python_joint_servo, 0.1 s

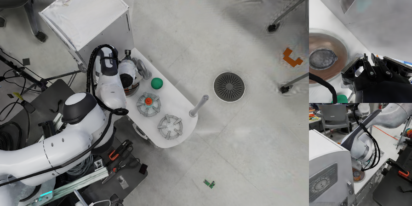R joints -15 93 41 -83 23 190 -1, 656 260 66, 38 51 -77, 57 52 63, 23. Camera 391 -257 1376, 15 17 -97, 75 -66 0
arm.servo_j([-0.262, 1.615, 0.723, -1.447, 0.410, 3.318, -0.016])
arm.gripper.move(0.023)

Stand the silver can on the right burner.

arm.servo_j([-0.263, 1.610, 0.722, -1.457, 0.411, 3.320, -0.016])
